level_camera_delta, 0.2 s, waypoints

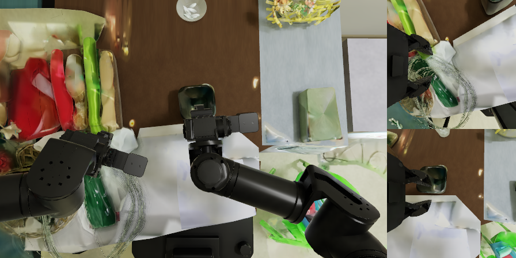R 20 772 107, -2 98 20, 10 20 -97, 45. L -266 740 1, -19 98 -6, -30 -12 -95, 69. Camera 852, 0 99 11, 100 0 0

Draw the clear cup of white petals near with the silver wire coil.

R499501502501500500499 L499506500501501501499
